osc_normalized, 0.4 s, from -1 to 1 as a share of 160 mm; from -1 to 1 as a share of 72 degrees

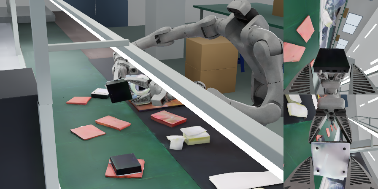R 608 -98 222, 32 91 -26, 29 16 94, 111. L 566 -54 226, 72 -68 -11, 29 16 94, 119. Camera 1116 1653 832, -32 -89 -33, -94 34 0

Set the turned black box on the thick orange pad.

[0.004, 0.001, 0.007, 0.000, 0.000, 0.000, -0.18, 0.020, -0.017, 0.003, 0.005, 0.002, -0.006, -0.32]
